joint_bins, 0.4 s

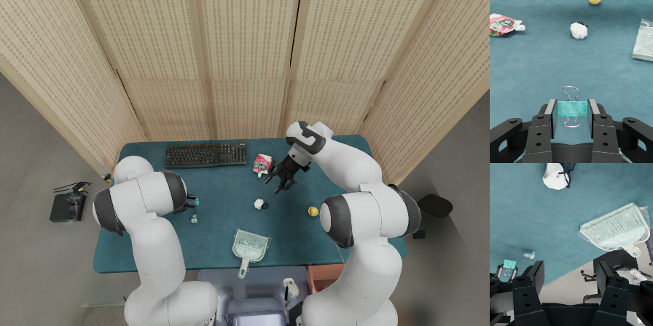R joints 3 18 3 -113 38 101 -4, 482 -51 198, -43 58 -70, -80 -61 -1, 50. L joints 9 27 23 -130 -66 101 115, 447 303 83, 15 -85 -50, -99 -16 -2, 29. Camera -89 45 1193, 57 2 -82, 5 -100 1

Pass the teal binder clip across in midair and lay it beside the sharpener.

127 129 127 131 126 124 128 149 130 138 126 133 126 128 134 0
